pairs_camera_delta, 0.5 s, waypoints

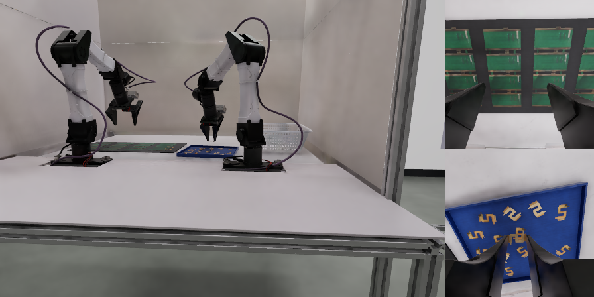R -48 -47 1170, 14 83 53, 94 5 -33, 27. L -463 -126 1262, 5 75 66, 99 2 -10, 94. Camera 226, 0 -98 -18

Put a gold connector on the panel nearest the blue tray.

R: position x=-143 y=-14 z=+82 rotation rx=+0.2 ry=-9.7 rz=-1.8 grip=-7 | L: position x=+0 y=+0 z=+0 rotation rx=+0.1 ry=+0.0 rz=+0.0 grip=+1
